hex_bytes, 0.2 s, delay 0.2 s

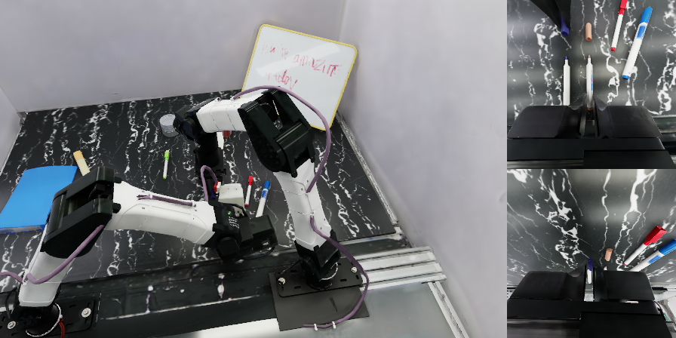R -113 728 574, 1 100 7, 100 -1 9, 11. L -57 746 440, -9 65 76, 99 1 10, 11. Camera 765, 0 75 67, 100 0 0

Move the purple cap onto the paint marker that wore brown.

7C77FF7F87F47F27F9FFF81F7AC8028167F181AFFF
